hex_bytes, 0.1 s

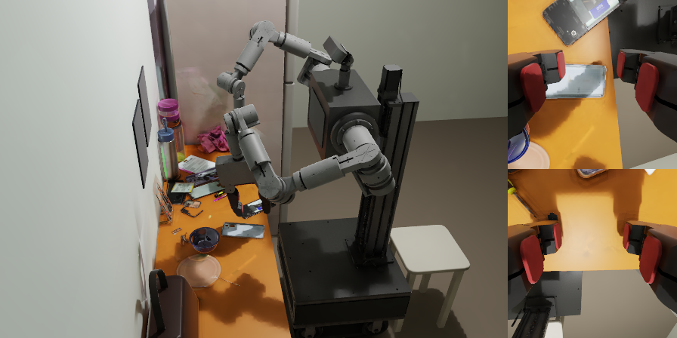R -62 1248 1816, 0 99 12, -16 -12 98, 106. L -4 1194 1456, 19 97 15, 98 -17 -10, 94. Camera 1273, 0 56 83, 100 0 0

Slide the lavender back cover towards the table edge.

7EE7FE8008008008000007D183B8027E67CC80D219
